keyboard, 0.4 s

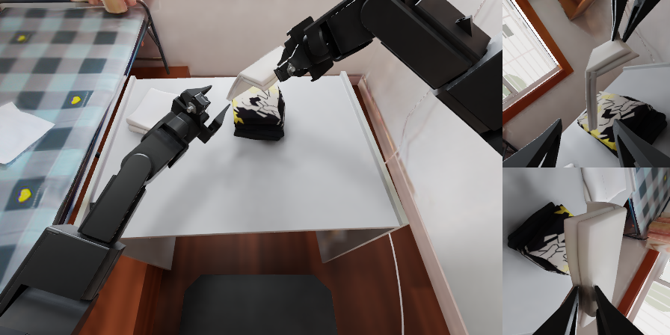R 74 319 449, -50 74 45, -55 -67 49, 17. L -78 363 393, 57 0 82, 71 50 -50, 54. Base. Camera 572, 0 86 50, 100 0 0

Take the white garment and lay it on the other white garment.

R> a7 f6 s5 k1 q1 x17 L> d2 r2 s1 l1
